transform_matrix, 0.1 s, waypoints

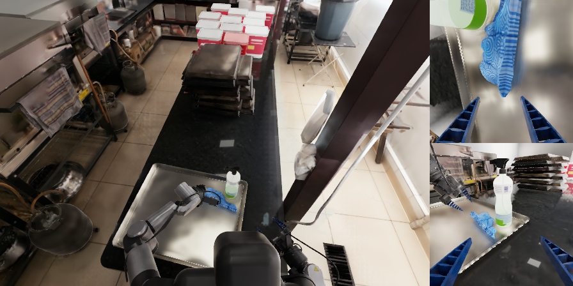R 350 -241 163, 86 49 -14, 49 -87 0, 100. L 555 89 98, 46 -26 -85, -80 29 -53, 57. Camera -61 57 1240, 67 -3 -74, -3 -100 2
right matrix: 0.123 0.489 0.863 0.350 0.065 -0.872 0.485 -0.241 0.990 -0.004 -0.139 0.163; gripper: 0.100
left matrix: -0.382 -0.799 0.463 0.555 -0.921 0.290 -0.259 0.089 0.072 -0.526 -0.848 0.098; gripper: 0.057

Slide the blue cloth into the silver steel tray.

right matrix: 0.122 0.488 0.864 0.350 0.065 -0.873 0.484 -0.241 0.990 -0.002 -0.138 0.163; gripper: 0.101
left matrix: -0.385 -0.798 0.463 0.502 -0.920 0.293 -0.260 0.132 0.072 -0.526 -0.847 0.143; gripper: 0.077
